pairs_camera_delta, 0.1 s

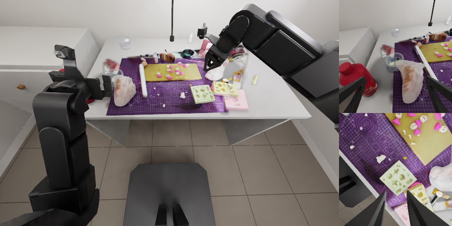R 162 -194 451, -25 35 90, 57 -70 43, 35. L -261 -123 370, -12 -63 77, 98 3 18, 99. Base. Camera 464, 3 -50 -87

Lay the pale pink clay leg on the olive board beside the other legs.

R: position x=+0 y=+0 z=+0 rotation rx=+0.1 ry=-0.1 rz=+0.0 grip=+1 | L: position x=+0 y=+0 z=+0 rotation rx=-0.1 ry=+0.0 rz=+0.0 | base forward=+10 left=+1 turn_left=+0.0
